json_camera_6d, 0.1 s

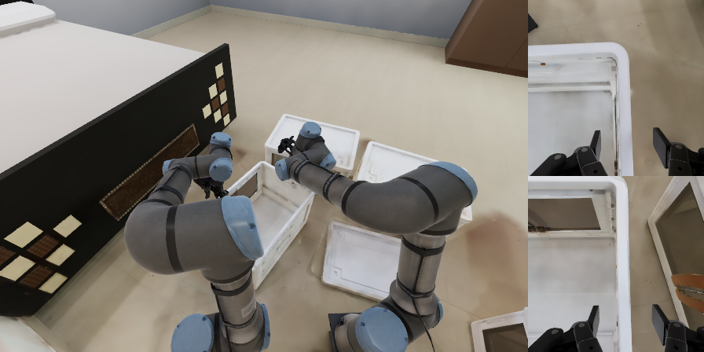R 127 -14 1103, -17 52 84, 62 -60 50, 62. L -229 110 991, -24 79 57, -78 -50 37, 61. Camera 1138, 0 -65 -76
{"right": {"position": [0.127, -0.014, 1.103], "rotation": [-0.766, -0.603, 0.223, 0.622, -0.605, 0.498], "gripper": 0.062}, "left": {"position": [-0.229, 0.110, 0.991], "rotation": [-0.579, 0.358, -0.733, -0.781, -0.504, 0.370], "gripper": 0.061}}

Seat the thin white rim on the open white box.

{"right": {"position": [0.128, -0.029, 1.084], "rotation": [-0.766, -0.603, 0.223, 0.622, -0.604, 0.498], "gripper": 0.088}, "left": {"position": [-0.229, 0.093, 0.972], "rotation": [-0.580, 0.359, -0.731, -0.780, -0.504, 0.371], "gripper": 0.088}}
